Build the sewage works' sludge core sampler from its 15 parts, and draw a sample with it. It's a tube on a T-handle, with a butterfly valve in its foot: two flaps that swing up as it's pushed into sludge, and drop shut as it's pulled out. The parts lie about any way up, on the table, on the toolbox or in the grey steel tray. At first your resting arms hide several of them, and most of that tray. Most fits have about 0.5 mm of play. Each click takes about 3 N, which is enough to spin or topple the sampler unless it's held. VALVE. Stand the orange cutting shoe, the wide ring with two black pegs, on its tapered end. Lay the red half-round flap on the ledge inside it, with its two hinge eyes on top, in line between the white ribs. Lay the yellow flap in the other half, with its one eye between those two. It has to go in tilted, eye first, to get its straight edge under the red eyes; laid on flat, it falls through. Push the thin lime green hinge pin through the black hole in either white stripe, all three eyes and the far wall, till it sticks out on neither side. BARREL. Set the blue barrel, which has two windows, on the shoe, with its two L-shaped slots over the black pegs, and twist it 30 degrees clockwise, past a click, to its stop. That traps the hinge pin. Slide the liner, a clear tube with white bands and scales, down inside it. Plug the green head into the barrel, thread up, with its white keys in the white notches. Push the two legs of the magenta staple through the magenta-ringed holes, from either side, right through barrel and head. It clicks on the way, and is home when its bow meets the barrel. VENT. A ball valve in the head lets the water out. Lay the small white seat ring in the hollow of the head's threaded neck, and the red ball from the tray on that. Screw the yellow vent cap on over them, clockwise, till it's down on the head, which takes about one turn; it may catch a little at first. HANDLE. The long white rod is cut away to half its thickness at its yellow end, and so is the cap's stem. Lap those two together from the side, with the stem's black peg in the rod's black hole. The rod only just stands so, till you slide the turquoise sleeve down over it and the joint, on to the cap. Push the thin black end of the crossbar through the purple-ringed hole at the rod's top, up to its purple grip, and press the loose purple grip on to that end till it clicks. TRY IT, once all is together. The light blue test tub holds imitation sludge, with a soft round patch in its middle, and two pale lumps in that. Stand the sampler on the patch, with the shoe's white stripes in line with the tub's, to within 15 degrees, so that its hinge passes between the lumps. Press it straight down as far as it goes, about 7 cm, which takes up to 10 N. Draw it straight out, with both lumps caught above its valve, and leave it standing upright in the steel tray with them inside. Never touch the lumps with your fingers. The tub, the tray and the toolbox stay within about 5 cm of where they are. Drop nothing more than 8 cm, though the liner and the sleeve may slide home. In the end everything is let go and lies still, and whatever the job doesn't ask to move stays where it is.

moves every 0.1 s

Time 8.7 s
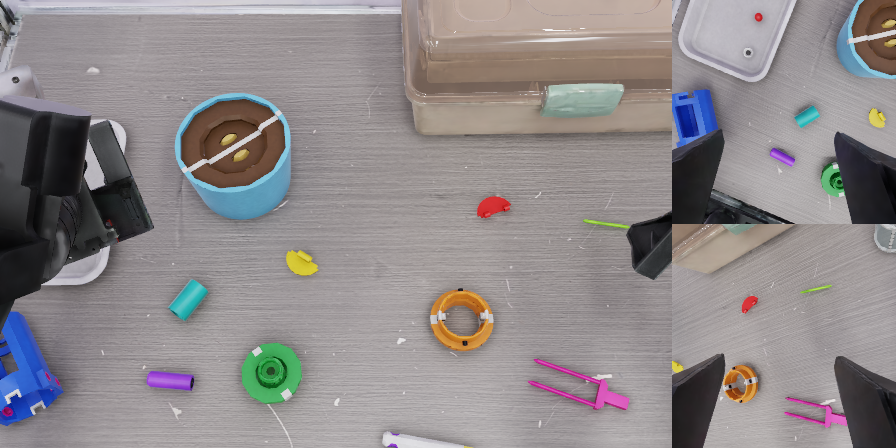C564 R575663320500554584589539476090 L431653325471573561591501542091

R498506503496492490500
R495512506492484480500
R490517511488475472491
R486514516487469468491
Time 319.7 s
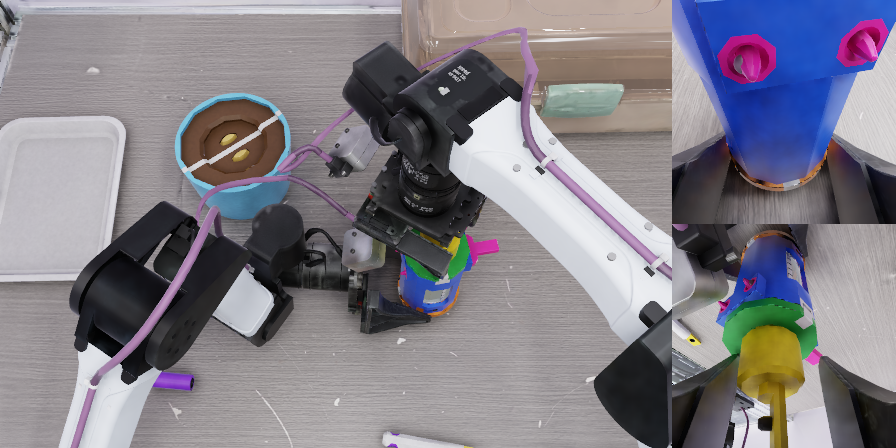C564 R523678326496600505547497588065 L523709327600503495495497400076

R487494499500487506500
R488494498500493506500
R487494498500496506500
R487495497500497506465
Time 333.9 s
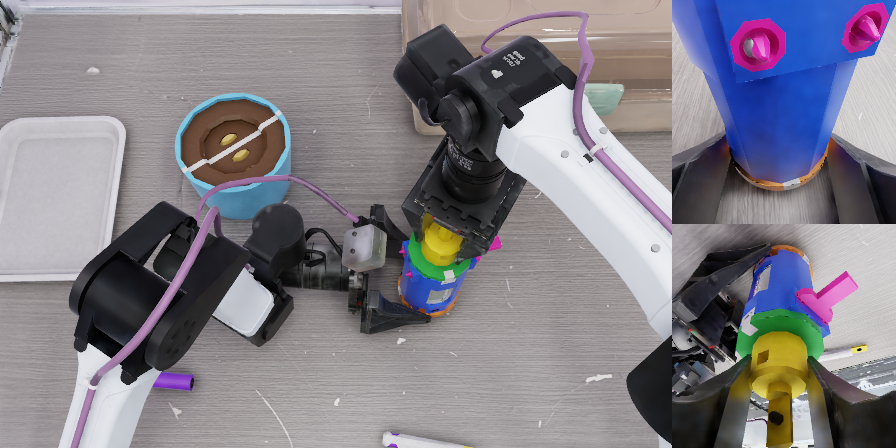C564 R520677328502600508585503448042 L523709327600504494495497400076

R501503499499518498490
R501503499499517498490
R501503499499516498490
R501503499499516498490
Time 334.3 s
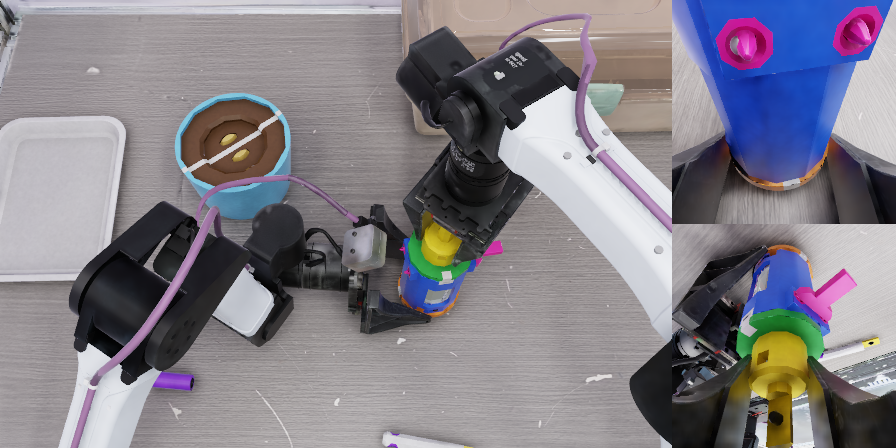C564 R520677328503600508579502439042 L523709327600504494494497400076

R502503499499516498490
R502503499499513498490
R502503500499511498490
R502503500499510498490
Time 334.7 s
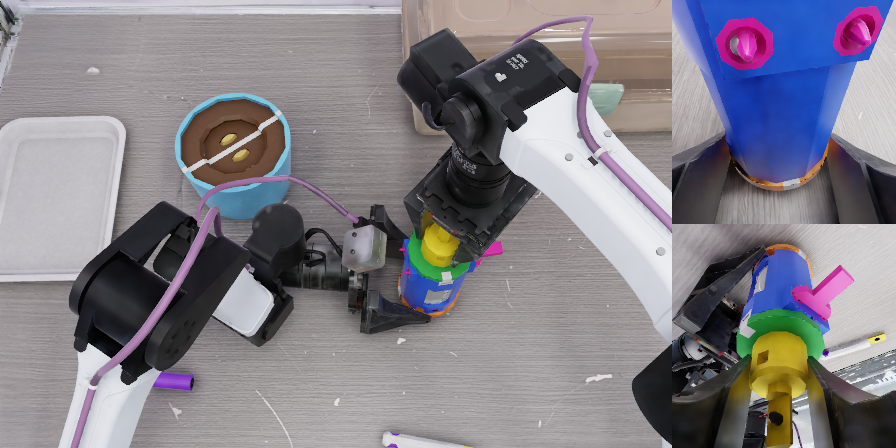C564 R520677328503600507576502435042 L523709327600503494494498400076

R502502500499509498490
R502503500499509498490
R502503500499508498490
R502502500499506498490
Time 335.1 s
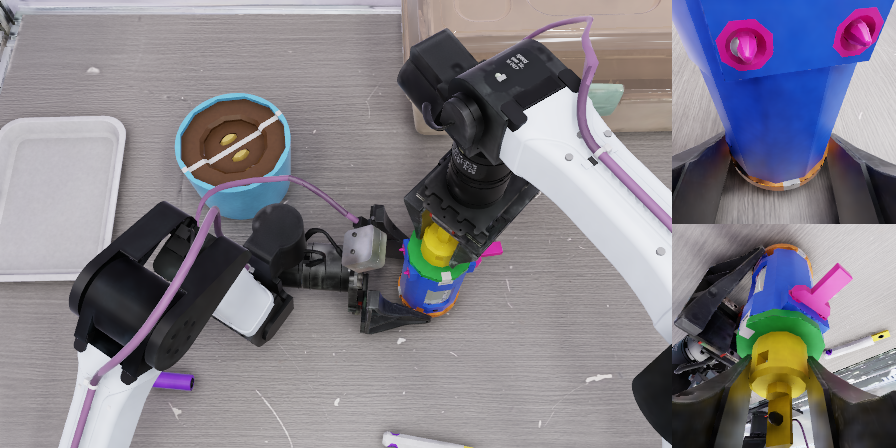C564 R520677328504600507573502432042 L523709327600503494494498400076

R502502500500505498490
R501502501500504499490
R501502501
R501502501
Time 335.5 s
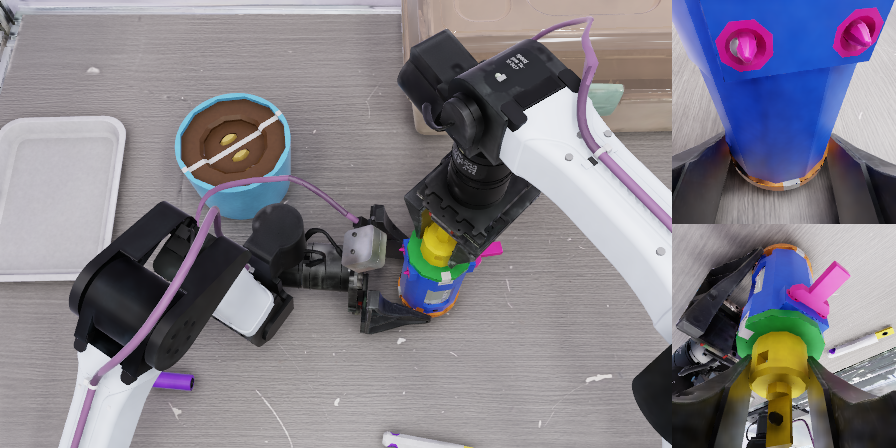C564 R520677328504600506571502429042 L523709327600504494494497400076

R501502501
R501502501
R501502500
R502502500
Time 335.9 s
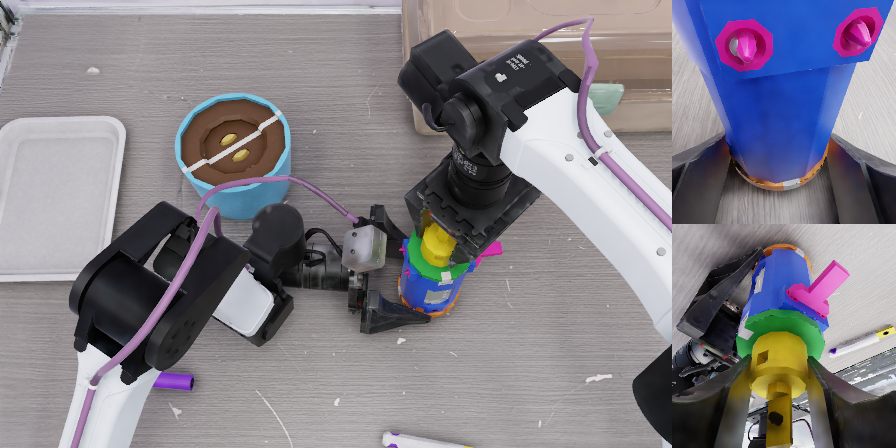C564 R520677328504600506570502429042 L523709327600504494494497400076

R501502500500503499490
R501502501500506499490
R501502501499508499490
R501502501499509499490
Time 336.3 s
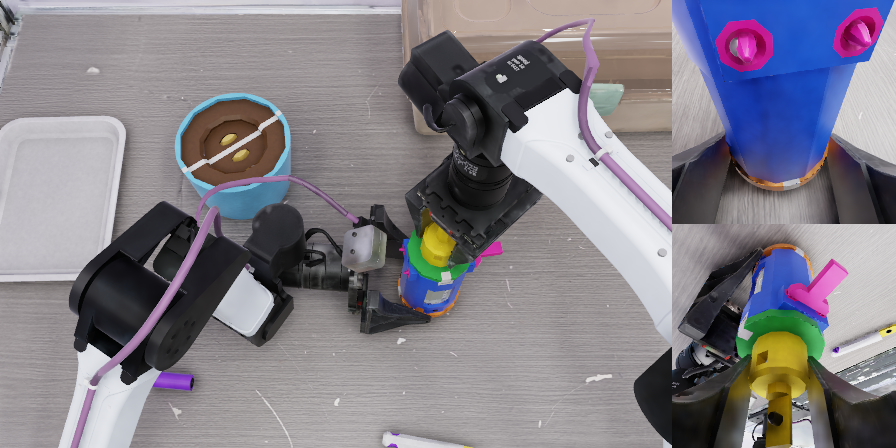C564 R520677328504600506568502427042 L523709327600504494494497400076

R501502501500509499490
R501502500500508499490
R501502500500506499490
R501502500499504499490
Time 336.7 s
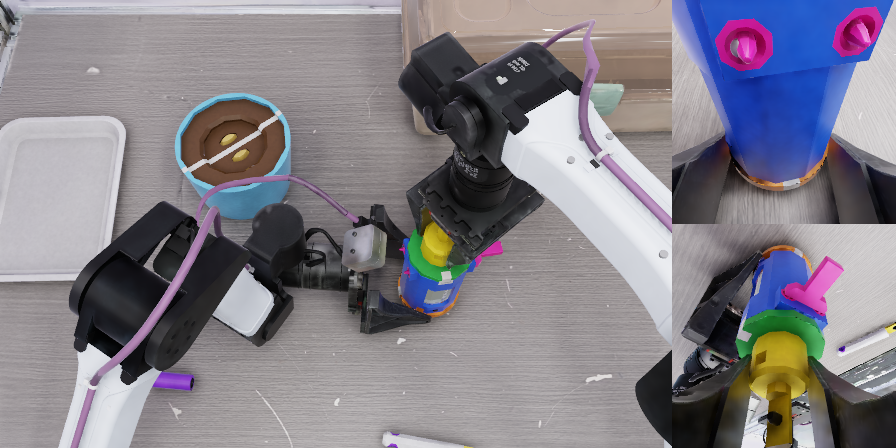C564 R520677328505600507563502423043 L523709327600504494494497400076

hold
hold
hold
hold
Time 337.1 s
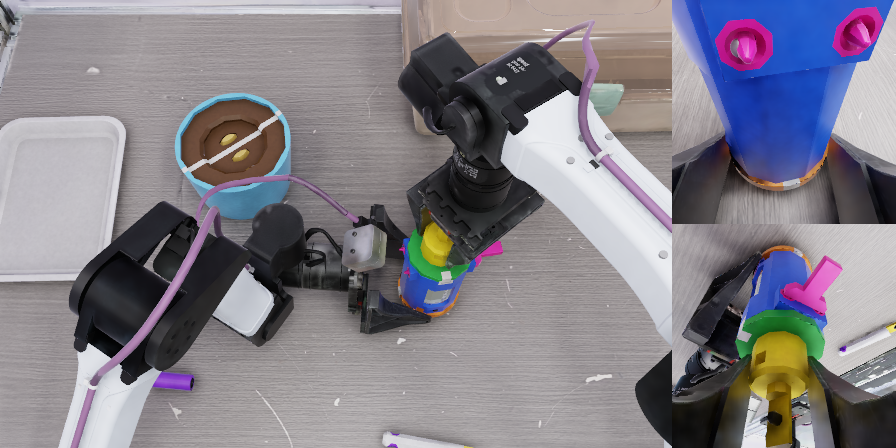C564 R520677328506600507562502422043 L523709327600504494494497400076

L500500500500500500515
L500500500500500500515
L500500500501500500513
R500501499499493500490 L500498496502503499500
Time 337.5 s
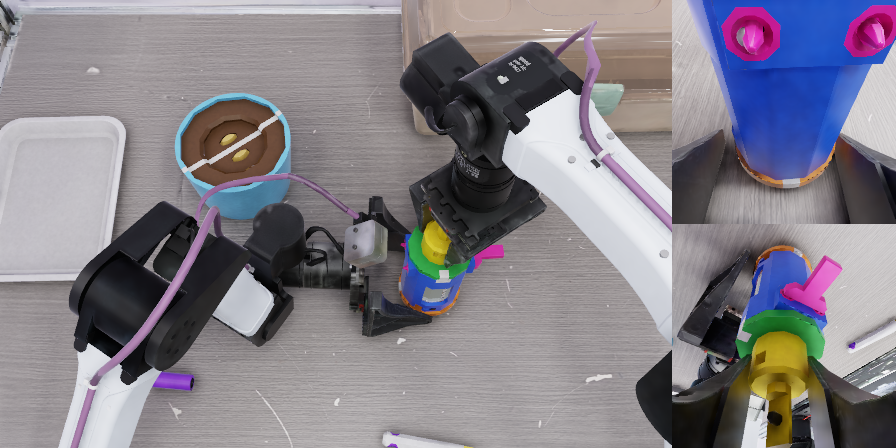C564 R520677328506600506555501416043 L523710329600505499499495400089

R500501499499491500490 L500498494502504499500
R500501498499491500490 L500498494502504499500
R500501498499491500490 L500498494502504499500
R500501499499492500490 L500498495502503499500
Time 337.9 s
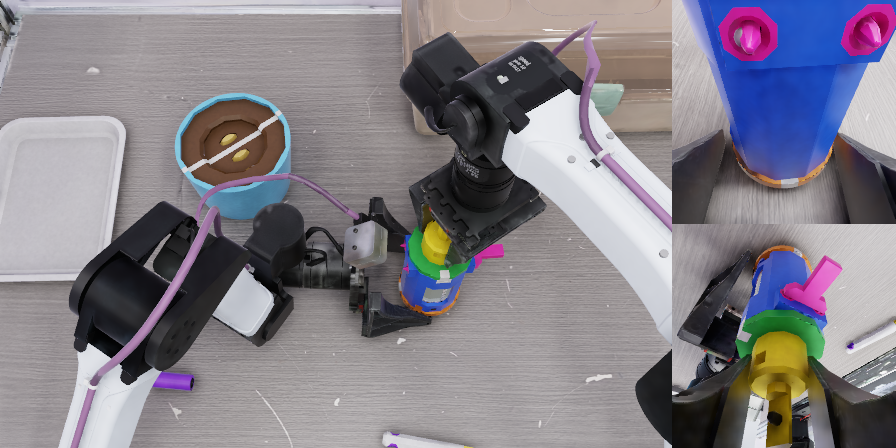C564 R520677328506600506557501418043 L523710328600504497497495400089

R500501499500493500490 L500498496502502499500
R500501499500495500490 L500498498
R500501499500497500490
R500500499500490499490
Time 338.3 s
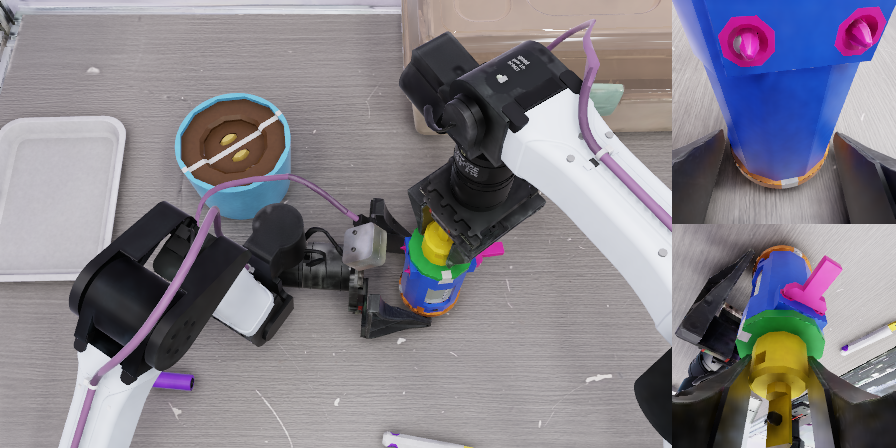C564 R520677328506600506561501421043 L523709328600504495496496400089

R501499498500482498490
R500498498500477498490 L487497498501502500500
R498497499501475498490 L475495496501503501500
R497497499502475498490 L465491499501501501500
